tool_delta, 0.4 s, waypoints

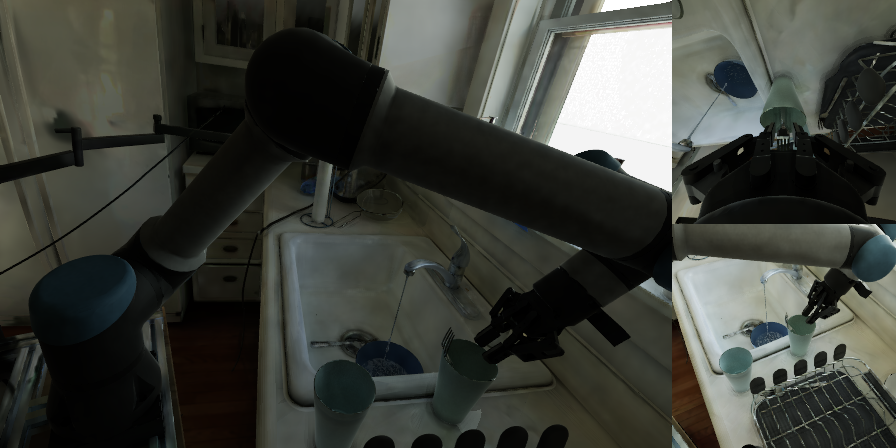R 300 361 390, -57 82 0, -2 -1 -100, 28. Camera 525, 6 42 90, 99 -14 0

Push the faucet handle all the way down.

R500500490500500500501
